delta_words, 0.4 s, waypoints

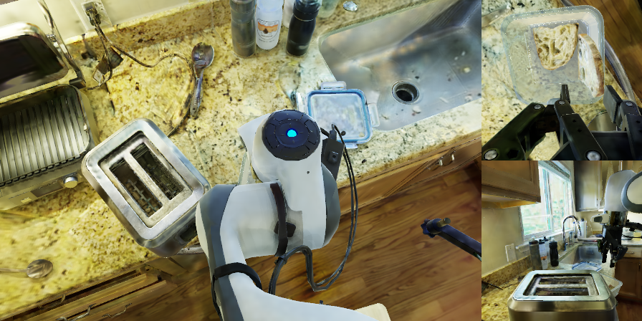R 64 705 233, 1 99 14, -30 14 -94, 40. Camera 883, 0 92 38, 100 0 0

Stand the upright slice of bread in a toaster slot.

R left 23 down 15 near 24 tipaway 7 ccw 4 tipright 4 close 1
